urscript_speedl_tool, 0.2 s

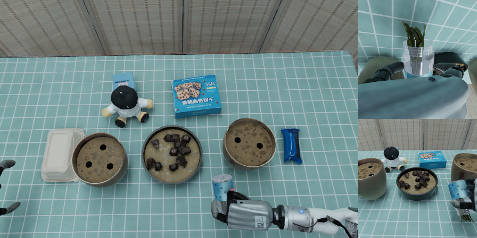R 131 767 77, -27 81 53, -95 -13 -28, 57, tips 0 95 131, -8 145 145, -13 84 77, -31 89 70, -47 89 61. L -440 687 101, 35 81 47, -6 -48 87, 96, tips -1 70 144, 10 156 152, 17 85 87, 30 82 75, 47 84 65. Camera 861, -1 92 39, 100 1 0

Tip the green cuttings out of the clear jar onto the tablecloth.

speedl(in_tool([0.004, 0.106, 0.007, 0.01, -0.44, -0.07]), a=5) # right
rq_move(172) # right
set_thumb([0.000, 0.000, 0.000]) # right
set_index([0.000, 0.000, 0.000]) # right
set_middle([0.000, 0.000, 0.000]) # right
set_ring([0.000, 0.000, 0.000]) # right
set_little([0.000, 0.000, 0.000]) # right
speedl(in_tool([0.000, 0.000, 0.000, 0.00, 0.00, 0.00]), a=5) # left
rq_move(2) # left
set_thumb([0.000, 0.000, 0.000]) # left
set_index([0.000, 0.000, 0.000]) # left
set_middle([0.000, 0.000, 0.000]) # left
set_ring([0.000, 0.000, 0.000]) # left
set_little([0.000, 0.000, 0.000]) # left
